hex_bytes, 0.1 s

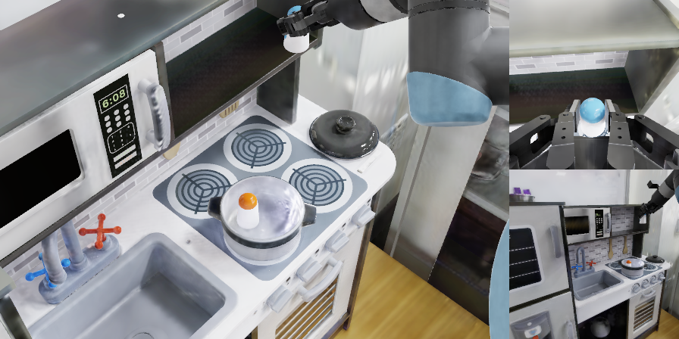R 58 477 698, -52 64 56, 74 0 67, 29. Camera 782, 0 74 67, 100 0 0

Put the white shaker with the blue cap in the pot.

6226FB9008237B17DCFF6
